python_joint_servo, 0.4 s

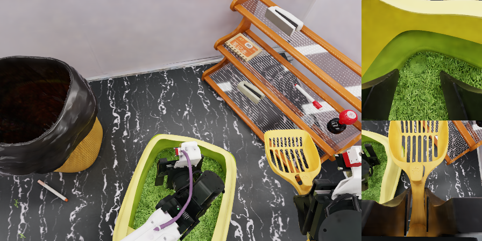R joints 48 53 77 -82 38 45, 173 -244 298, 75 -12 -65, -16 -99 0, 23. L joints -58 120 71 4 -58 -24, 353 -12 64, 91 13 -38, 4 -97 -25, 74. Camera 150 -7 743, 44 -7 -89, -17 -98 -1
right.servo_j([0.831, 0.920, 1.342, -1.427, 0.666, 0.784])
right.gripper.move(0.023)
left.servo_j([-1.012, 2.094, 1.235, 0.070, -1.010, -0.417])
left.gripper.move(0.074)

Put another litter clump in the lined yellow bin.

right.gripper.move(0.000)
left.servo_j([-0.963, 2.192, 1.194, 0.304, -1.028, -0.340])
left.gripper.move(0.075)
